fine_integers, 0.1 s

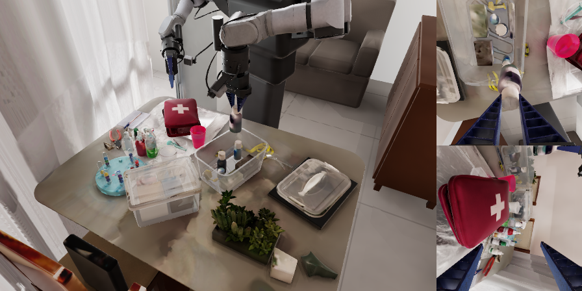R 323 -244 179, 47 79 -38, 20 33 92, 89. L 341 183 241, -1 1 -100, 7 -100 -1, 26. Camera 990 809 818, -52 -57 -64, -74 67 1
32265,-24398,17883,6357,23053,15429,8949,34074,18263,24109,-31296,-1128,179,2595

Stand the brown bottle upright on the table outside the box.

32264,-24399,17881,6354,23034,15434,9039,29782,14124,24289,-31359,-791,114,0
